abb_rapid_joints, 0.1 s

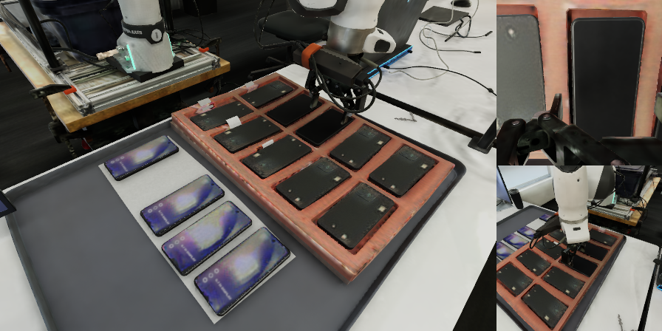R joints -22 37 33 -110 -30 138 -56, 611 99 73, -1 -1 -100, -100 9 1, 87. Camera 858 -480 466, -47 54 -69, 74 67 2
MoveAbsJ [-22.4,37.1,33.3,-109.6,-29.8,137.9,-55.6], vmax, fine, tool0;
g_MoveTo 87.4;

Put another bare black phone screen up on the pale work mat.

MoveAbsJ [-22.8,37.1,33.4,-111.1,-30.0,140.6,-55.7], vmax, fine, tool0;
g_MoveTo 87.3;
